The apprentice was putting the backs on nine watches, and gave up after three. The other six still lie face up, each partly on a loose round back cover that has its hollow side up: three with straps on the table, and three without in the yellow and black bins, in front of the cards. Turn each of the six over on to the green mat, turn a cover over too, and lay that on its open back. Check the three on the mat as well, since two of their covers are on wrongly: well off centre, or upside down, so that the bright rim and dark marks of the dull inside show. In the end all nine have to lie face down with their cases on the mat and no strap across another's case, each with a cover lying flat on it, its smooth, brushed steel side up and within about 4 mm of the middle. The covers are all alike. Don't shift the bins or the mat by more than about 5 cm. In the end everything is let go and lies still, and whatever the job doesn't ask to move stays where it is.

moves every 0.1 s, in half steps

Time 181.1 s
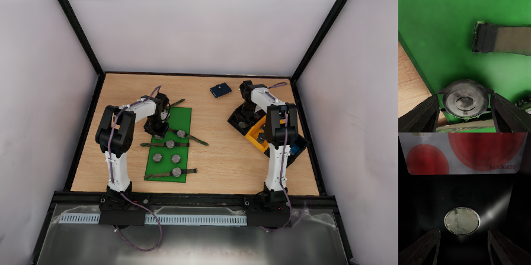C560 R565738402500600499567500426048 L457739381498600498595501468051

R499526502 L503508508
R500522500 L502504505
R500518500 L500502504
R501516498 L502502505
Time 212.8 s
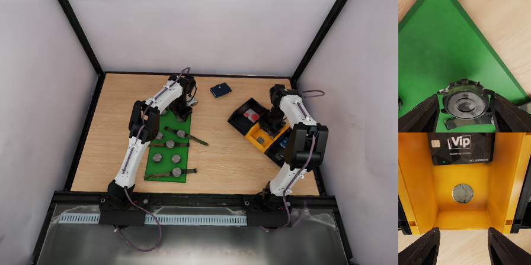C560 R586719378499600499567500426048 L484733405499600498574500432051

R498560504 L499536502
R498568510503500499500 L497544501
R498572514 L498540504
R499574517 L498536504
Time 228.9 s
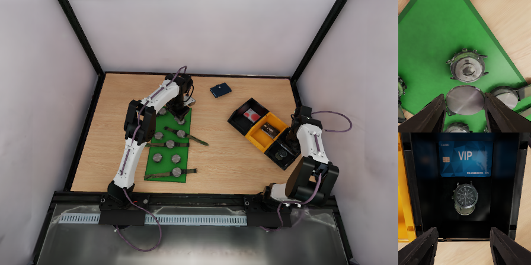C560 R606718358514598513568500426053 L481730402499600499573500432038

R508538506 L512520507
R511554509 L517524511
R513562514 L522524516
R516558520 L522516520
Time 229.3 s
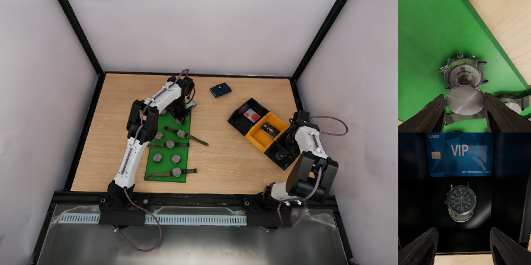C560 R607726357514598511567499426053 L482735402497600495573499431038

R516554524506498500500 L519512521506498496500
R515542526509498499500 L516506520508496497500
R513536525509498499500 L512504518508496497500
R508530523509498499500 L512502518508496497500
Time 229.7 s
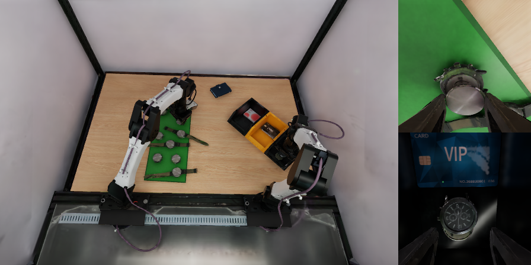C560 R610734359514598511567499426053 L483737402497600495572499431038

R506526522506498500500 L510502517508496497500
R501522518 L508504516508496497500
R501518513 L508502516506496496500
R499516508 L507502514506496496500
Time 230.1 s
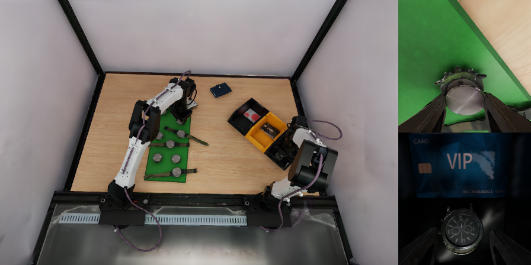C560 R611737361515598513567500426053 L484737403498600496572499431038

R498514506 L506502511505496498500
R497514503 L506500511505496498500
R497512503 L504500510505496498500
R497508503 L504500510
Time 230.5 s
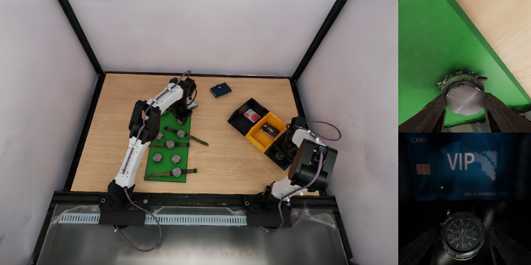C560 R611739361515598513568500426053 L484737404498600497573499431038

R497504503 L503500508
R497502503
R497502503
R497502503
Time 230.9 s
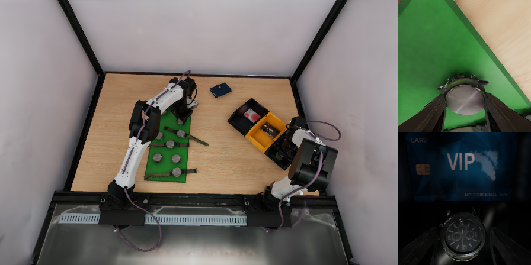C560 R611739361515598513568500426053 L484737405499600499573500432038

R497502501
hold
hold
hold
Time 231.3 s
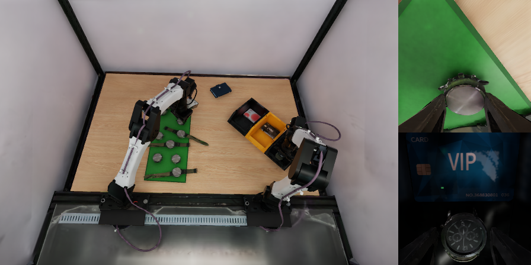C560 R610739361514598514568500426053 L484737405499600499574500432038

R497500501502500501485 L499500497500500500518
R498500499500500500485 L499500497500500500518
R500500500500500500490 L499500497498500499514
R500500500500500500491
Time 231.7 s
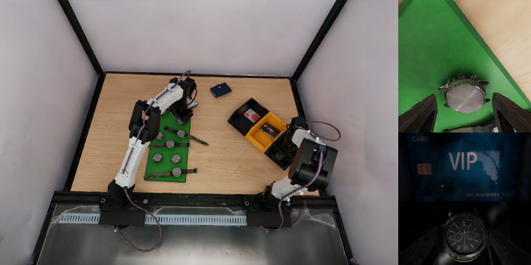C560 R610739361514598514568501426047 L484737405499600499574500432055

R500500500500500500491
R500500500500500500491
R500496500 L499498497
R498492499 L499496497
R498480499 L499486497
R497468497 L498478499
R493446495 L499460497501500498500
R493424495 L502442501502498494500
R492398499 L510428496509490480500
